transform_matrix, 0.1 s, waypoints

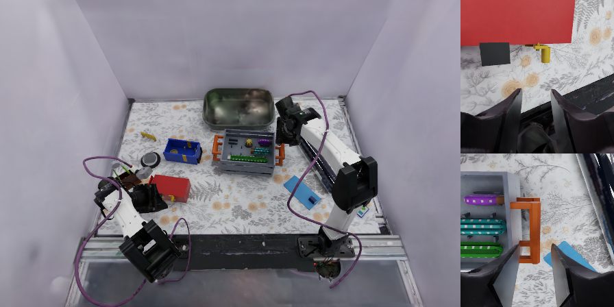R 372 -172 160, 47 -6 -88, -10 -99 1, 39. L 138 309 92, 45 -47 -76, -12 -87 47, 35. Camera -196 38 975, 54 1 -84, 0 -100 -1
right matrix: 0.874 -0.102 0.475 0.372 -0.085 -0.995 -0.057 -0.172 0.478 0.009 -0.878 0.160; gripper: 0.039
left matrix: 0.884 -0.118 0.452 0.138 0.125 -0.873 -0.471 0.309 0.451 0.473 -0.757 0.092; gripper: 0.035

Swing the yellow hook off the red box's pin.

right matrix: 0.876 -0.092 0.473 0.372 -0.075 -0.996 -0.054 -0.172 0.476 0.011 -0.879 0.159
left matrix: 0.860 -0.144 0.489 0.146 0.141 -0.855 -0.500 0.305 0.490 0.499 -0.715 0.098
